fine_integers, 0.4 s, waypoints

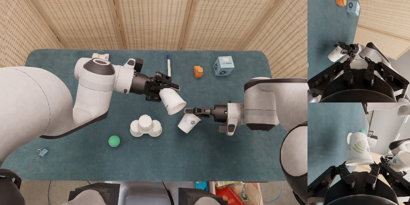R 410 -149 121, 8 95 -29, -20 30 93, 67. L 434 -65 262, -9 -96 -25, 28 -27 92, 45. Camera 171 -1 835, 36 0 -93, 6 -100 2
41045,-14944,12081,-1674,23785,17430,6671,43383,-6539,26155,18250,1939,-2792,4492

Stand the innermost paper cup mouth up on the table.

39920,-15082,12080,-10075,20940,12082,6677,43809,-6933,24566,17340,9114,-7863,4489
